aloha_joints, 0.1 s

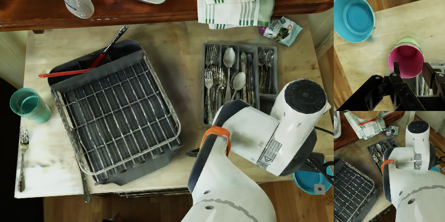R joints -33 -7 1 -136 -12 137 -24, 425 -291 182, 2 -20 -98, 0 98 -20, 36. Camera 188 -22 1022, 30 5 -95, 17 -99 0
[-0.570, -0.127, 0.019, -2.379, -0.207, 2.387, -0.416, 0.43]

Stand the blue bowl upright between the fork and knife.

[-0.593, -0.189, -0.031, -2.453, -0.243, 2.427, -0.587, 0.43]
